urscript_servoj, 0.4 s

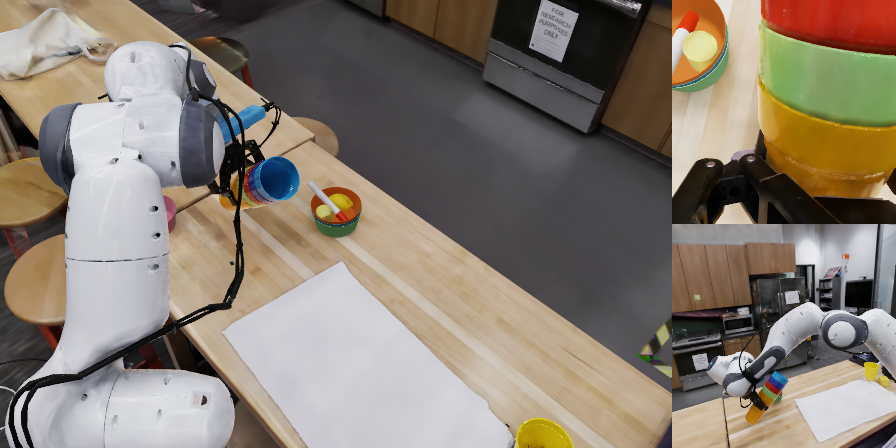R joints 37 40 6 -85 -28 98 -33, 521 328 129, -2 -55 -84, -100 8 -3, 77. Camera -75 -370 972, 55 42 -72, 61 -79 0
servoj([0.6430, 0.6928, 0.1057, -1.4790, -0.4864, 1.7109, -0.5704])
rq_move(33)

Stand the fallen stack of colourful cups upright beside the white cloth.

servoj([0.8290, 0.6550, 0.0891, -1.6104, -0.8030, 1.5640, -0.6877])
rq_move(149)
